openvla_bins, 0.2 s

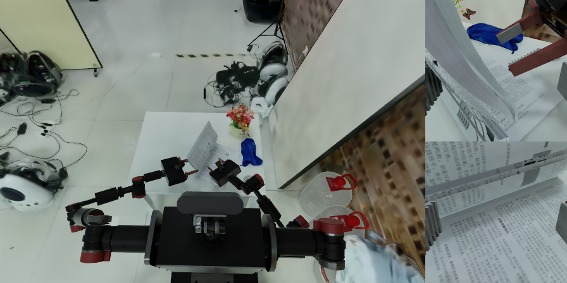R 11 127 1249, -47 -32 82, 80 -54 26, 70. L -105 129 1199, 89 -20 41, 42 72 -55, 70. Camera 1216, -1 -55 -84

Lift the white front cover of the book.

127 124 124 128 128 128 255 128 128 128 128 128 128 255
